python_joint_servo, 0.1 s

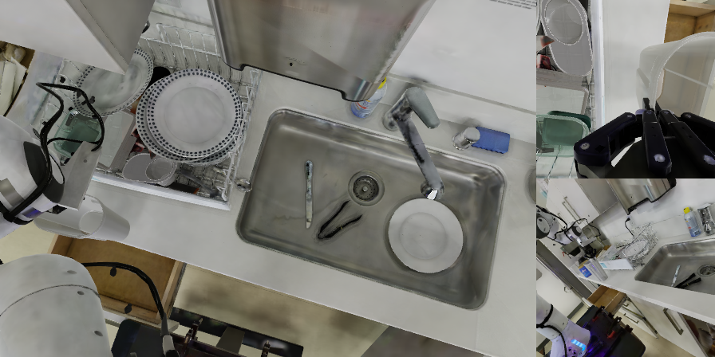R joints 7 32 39 -96 -17 114 -44, 480 416 202, -13 -5 -99, -99 -6 14, 5. Camera 465 -50 1077, 20 6 -98, 28 -96 0
arm.servo_j([0.126, 0.556, 0.681, -1.671, -0.301, 1.983, -0.766])
arm.gripper.move(0.005)

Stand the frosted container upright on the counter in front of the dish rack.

arm.servo_j([0.157, 0.591, 0.652, -1.592, -0.335, 2.001, -0.708])
arm.gripper.move(0.000)
